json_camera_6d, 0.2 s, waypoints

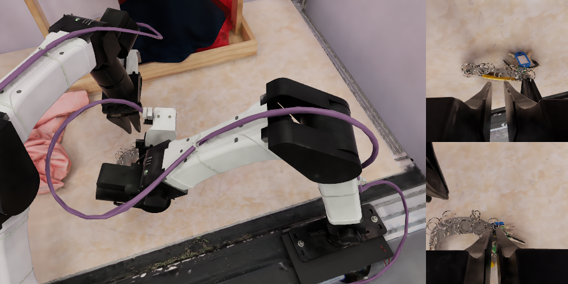R -115 22 741, -6 -55 83, 99 4 10, 6. L -176 -37 734, 10 39 91, 99 -9 -7, 16. Camera 724, -1 -52 -85
{"right": {"position": [-0.115, 0.022, 0.741], "rotation": [0.088, -0.833, -0.546, 0.995, 0.042, 0.096], "gripper": 0.006}, "left": {"position": [-0.176, -0.037, 0.734], "rotation": [-0.055, -0.914, 0.401, 0.994, -0.088, -0.066], "gripper": 0.016}}

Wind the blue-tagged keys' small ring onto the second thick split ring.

{"right": {"position": [-0.109, 0.014, 0.747], "rotation": [-0.037, -0.648, -0.761, 0.997, -0.073, 0.014], "gripper": 0.000}, "left": {"position": [-0.161, -0.027, 0.730], "rotation": [-0.084, -0.867, 0.490, 0.995, -0.103, -0.013], "gripper": 0.016}}
